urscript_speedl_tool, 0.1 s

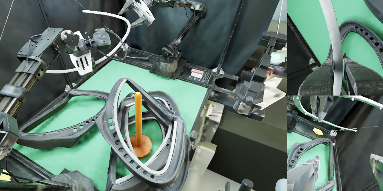R -77 288 794, -61 12 -79, -68 -59 44, 59. L -197 379 581, 16 78 61, 36 53 -77, 11. Camera 723, 0 68 73, 100 -1 0

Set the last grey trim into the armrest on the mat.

speedl(in_tool([-0.069, 0.000, 0.009, -0.02, -0.11, 0.36]), a=5) # right
rq_move(52) # right
speedl(in_tool([-0.111, 0.050, 0.074, -0.32, -0.35, -0.16]), a=5) # left
rq_move(255) # left
